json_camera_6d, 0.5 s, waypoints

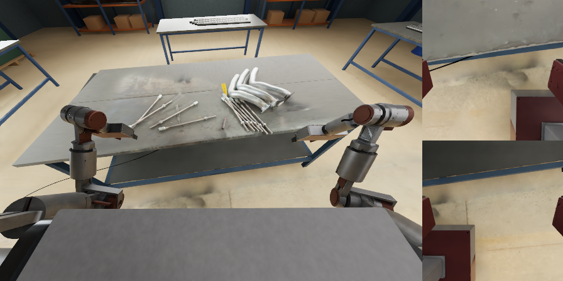R 469 -3 690, 2 25 97, 100 -2 -2, 84. L -463 -17 744, 1 24 97, 100 -2 -1, 84. Base. Head 0 54. Camera 766, -2 -59 -81
{"right": {"position": [0.469, -0.003, 0.690], "rotation": [-0.013, -0.968, 0.249, 1.000, -0.019, -0.019], "gripper": 0.084}, "left": {"position": [-0.463, -0.017, 0.744], "rotation": [-0.013, -0.970, 0.241, 1.000, -0.016, -0.010], "gripper": 0.084}, "base": [0.000, 0.000, 0.000], "head": [0.000, 0.947]}

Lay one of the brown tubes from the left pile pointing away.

{"right": {"position": [0.469, -0.003, 0.690], "rotation": [-0.012, -0.969, 0.247, 1.000, -0.017, -0.018], "gripper": 0.084}, "left": {"position": [-0.462, -0.017, 0.744], "rotation": [-0.010, -0.971, 0.241, 1.000, -0.013, -0.008], "gripper": 0.084}, "base": [0.025, 0.007, 0.000], "head": [0.000, 0.945]}
